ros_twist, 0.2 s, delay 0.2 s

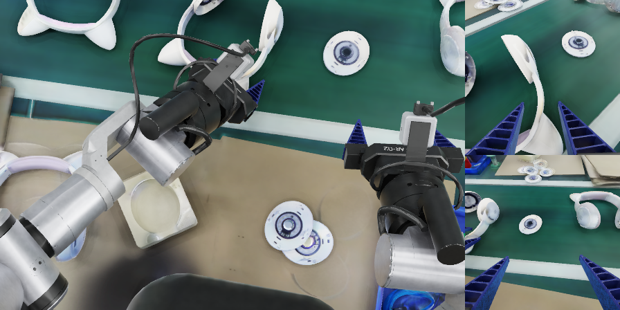R 435 -218 140, 81 13 -58, 13 -99 -3, 103. L 520 16 29, 68 -45 -58, -59 -81 -5, 51. Camera 139 -17 1160, 20 3 -98, 16 -99 0

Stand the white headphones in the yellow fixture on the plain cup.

right_twist: {linear: {x: 0.000, y: 0.000, z: 0.000}, angular: {x: 0.00, y: 0.00, z: 0.00}}
right_gripper: {position: 0.103}
left_twist: {linear: {x: 0.016, y: -0.011, z: -0.016}, angular: {x: 0.00, y: 0.00, z: 0.00}}
left_gripper: {position: 0.050}
